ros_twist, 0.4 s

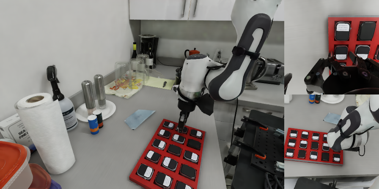R 425 131 31, 1 1 -100, -24 97 0, 56. Camera 248 645 483, 56 -67 -48, -76 -65 2

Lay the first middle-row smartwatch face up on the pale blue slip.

twist: {linear: {x: -0.018, y: 0.085, z: 0.056}, angular: {x: 0.00, y: 0.00, z: 0.00}}
gripper: {position: 0.056}
